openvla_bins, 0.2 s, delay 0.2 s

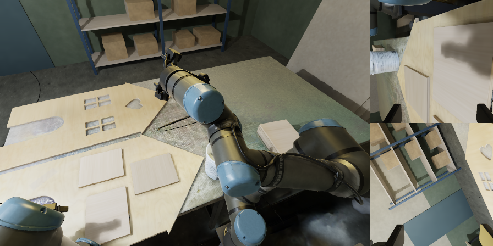R -82 -174 633, -40 -44 81, -32 89 33, 87. L -499 385 806, 79 17 59, -51 72 48, 88. Camera 1016, 0 -69 -72

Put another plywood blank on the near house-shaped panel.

done
